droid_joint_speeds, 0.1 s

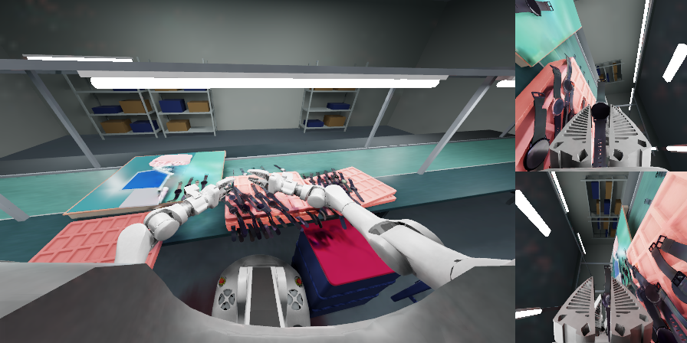R joints -55 -22 -27 -56 105 -53 21, 390 59 240, 46 89 1, 0 1 -100, 37. L joints 96 8 -18 -106 -98 49 12, 341 152 221, 83 -53 -17, 6 -22 97, 42. Base. Camera -230 25 669, 84 0 -55, 0 -100 1

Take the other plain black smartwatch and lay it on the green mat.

[-0.16, -0.19, 0.10, -0.19, 0.08, -0.09, -0.01, 0.67, -0.52, 0.46, 0.01, 0.08, 0.00, 0.18, 0.82, 0.75, 0.000, 0.000, 0.00]
